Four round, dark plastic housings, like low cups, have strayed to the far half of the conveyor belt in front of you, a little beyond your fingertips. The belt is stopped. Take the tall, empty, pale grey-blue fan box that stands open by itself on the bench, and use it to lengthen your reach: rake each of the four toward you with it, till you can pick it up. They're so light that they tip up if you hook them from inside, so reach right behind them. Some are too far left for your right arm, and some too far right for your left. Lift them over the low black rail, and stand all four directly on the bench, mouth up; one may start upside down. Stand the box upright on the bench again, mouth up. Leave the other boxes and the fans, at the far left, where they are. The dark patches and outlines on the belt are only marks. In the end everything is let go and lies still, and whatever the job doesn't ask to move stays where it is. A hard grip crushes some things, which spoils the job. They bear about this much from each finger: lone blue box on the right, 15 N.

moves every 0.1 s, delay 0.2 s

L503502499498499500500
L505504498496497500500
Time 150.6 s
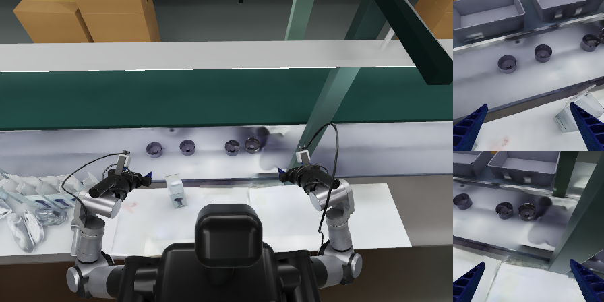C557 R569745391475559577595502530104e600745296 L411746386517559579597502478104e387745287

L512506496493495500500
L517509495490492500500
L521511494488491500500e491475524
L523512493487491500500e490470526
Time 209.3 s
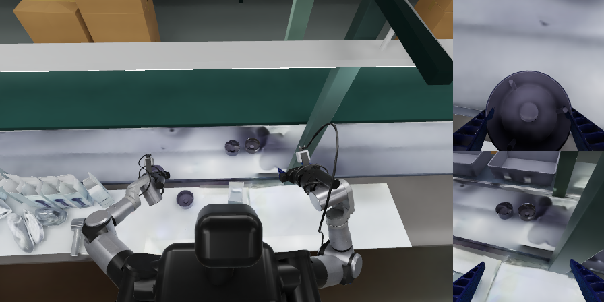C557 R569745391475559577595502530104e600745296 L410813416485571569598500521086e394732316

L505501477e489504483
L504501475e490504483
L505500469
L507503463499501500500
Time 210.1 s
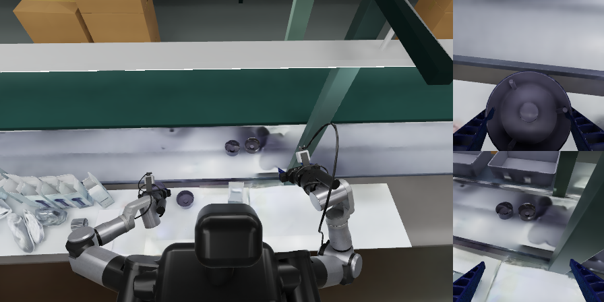C557 R569745391475559577595502530104e600745296 L413814393487570570598501518086e384732302

L503513487499501499500
L503510489
L502507492
L502507494
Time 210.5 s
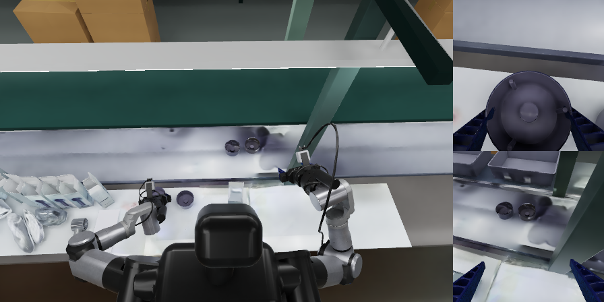C557 R569745391475559577595502530104e600745296 L414819388487571569598500518086e384734299

L501507497e502507494
L500507497e502508495
L499506498
L500505499
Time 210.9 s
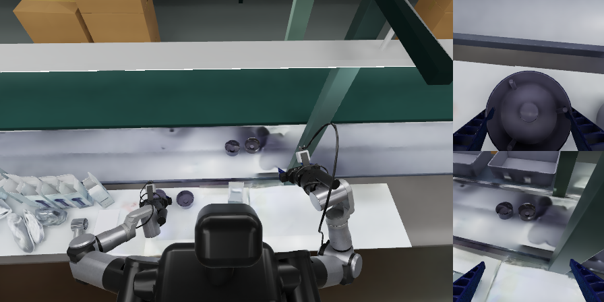C557 R569745391475559577595502530104e600745296 L415822386488571569598500518086e385736297

L500506498
L499505498
L499503498500500500518
L500501499500500500518
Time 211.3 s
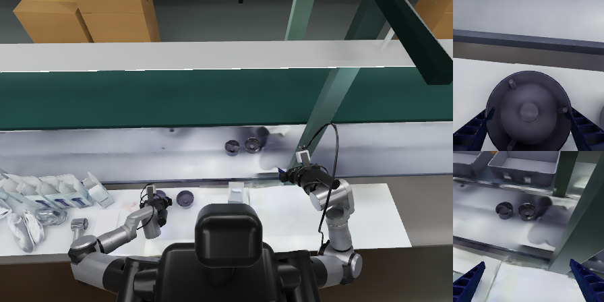C557 R569745391475559577595502530104e600745296 L415824386488571569598500518086e385738297

L500501499500500500511
hold
hold
hold
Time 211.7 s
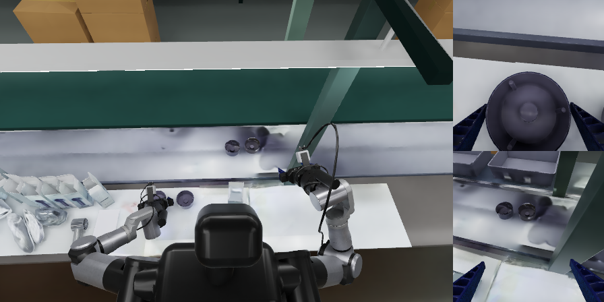C557 R569745391475559577595502530104e600745297 L414824385488571570598500518103e385737296

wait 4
R493502497498501500500 L500493499
R486505495496502499500 L500486499
R476507491493503498500 L501475499
R469509489490504498500e510477519 L502468499
R467509489491503498500e512472521 L502466499
R469511488491503497500 L502468496
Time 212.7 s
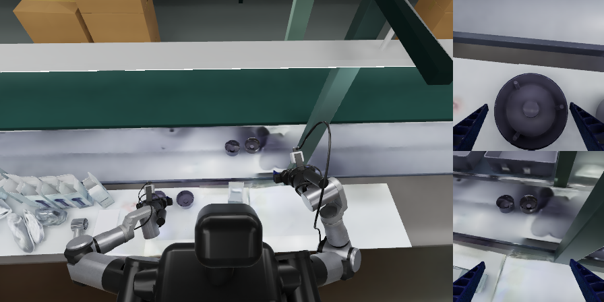C557 R562747388479565573597504524104e600743301 L414818384487571569598500518103e383734296

R468511487490504498500 L502469495
R466509488490504498500e492478536 L503469494
R477506493494502498500e500476522 L503479496
R481507493494502497500 L503487498
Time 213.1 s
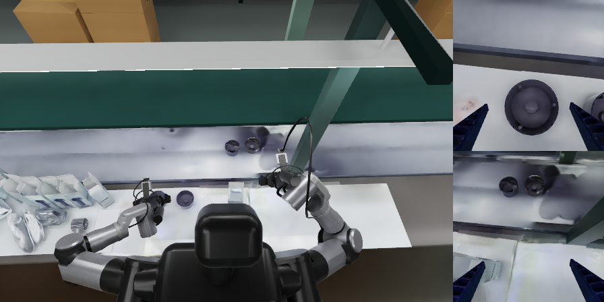C557 R549752383485576564598505517104e600735312 L414805382487571569598500518103e379726295

R473510489491505499500 L501490497
R465511488490504499500e483474534 L500488497e497496496
R479507493494502498500e493473521 L501491498e498499496
R482506493494503497500 L501497498
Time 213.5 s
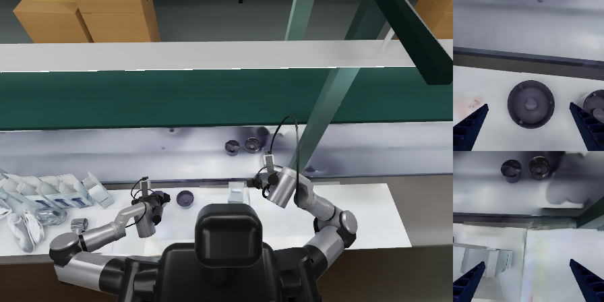C557 R538755378490583555599505510104e595727323 L414800381487571570598500518103e377722295

R473509489491505498500
R466511488490504498500
R480507493494502498500
R483506494494502499500
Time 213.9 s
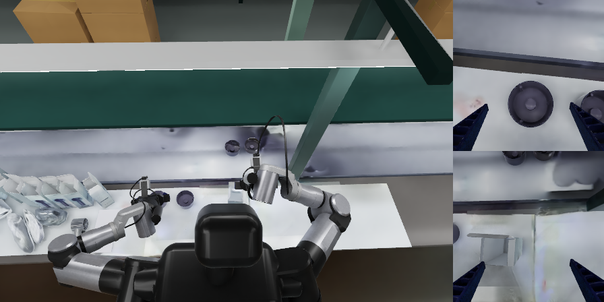C557 R528759374495589546600503504104e588719333 L415798380487571570598500518103e377722294

R481507493493503499500e484485513
R481507493494503499500e484485512
R486506495496503499500
R488505496496502499500
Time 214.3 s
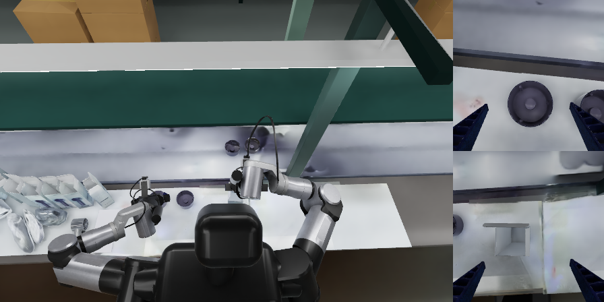C557 R520762371499593537600502499104e581714339 L415798380488571570598500518103e377722294

R490504496497501499500e493487506
R492503497498501500500e497482504
R496502499499501499500
R496502499498501499500
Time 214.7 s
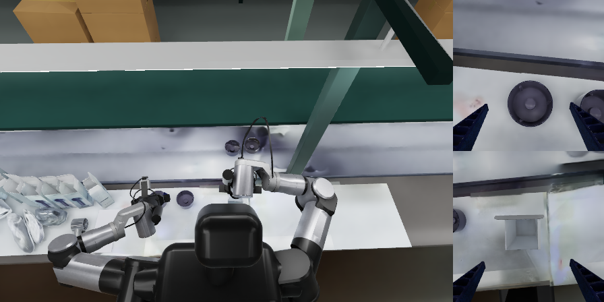C557 R515764368500595532600501497104e576710342 L415798380488571570598500518103e377722294

R495502498e497486503
R496502498499501500500e499481502
R498501500499501499500
R497501499
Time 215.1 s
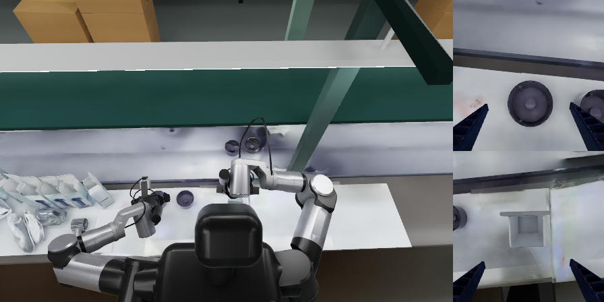C557 R513765367501595530600501496104e575706343 L415798380488571570598500518103e377722294

R498501499
Re501490500
Re501490500
R502499502
